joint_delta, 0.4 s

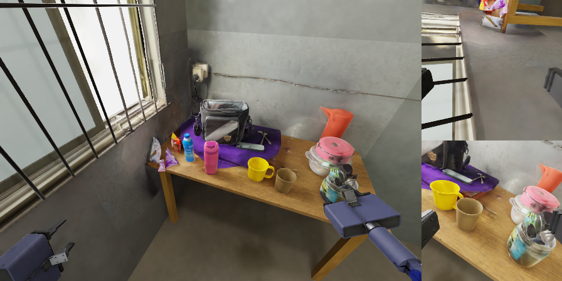R joints -119 64 115 -145 27 44 -8, 446 -425 278, 97 1 -25, 9 -94 31, 82. L joints 130 63 -66 -129 69 34 9, 296 422 247, 96 -2 -29, -29 -3 -96, 82. Base. Head 0 37. Camera 43 1 786, 80 1 -60, 2 -100 1

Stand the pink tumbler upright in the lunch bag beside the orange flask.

R500500500500499500500500 L510506512489443474456500
